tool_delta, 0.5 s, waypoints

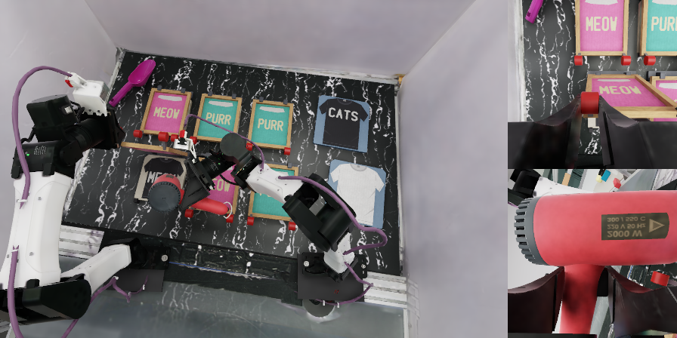R -174 652 120, -82 -1 -57, -25 90 35, 54. L -362 627 303, 8 70 71, 99 0 -11, 20. Camera 856, 1 95 30, 100 -1 0

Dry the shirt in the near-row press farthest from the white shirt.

R497496489499497511481 L500500500500500500497
